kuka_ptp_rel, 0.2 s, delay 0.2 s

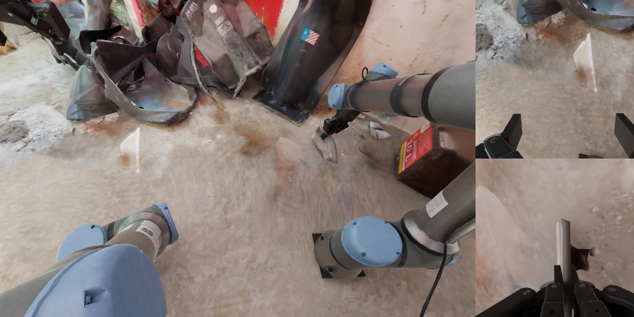R joints -93 -103 -117 -59 110 -20, 454 -411 65, -12 35 -93, 23 -90 -37, 7. L joints -67 -60 -90 -99 99 21, 324 388 513, 25 27 -93, 10 -96 -25, 87. Camera -110 6 749, 56 -5 -83, -4 -100 3

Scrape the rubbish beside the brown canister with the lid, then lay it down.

R: PTP_REL {A1 -0.11, A2 -0.41, A3 0.77, A4 -1.00, A5 -0.38, A6 -2.04}
R: GRIP(0.1)
L: GRIP(87.6)
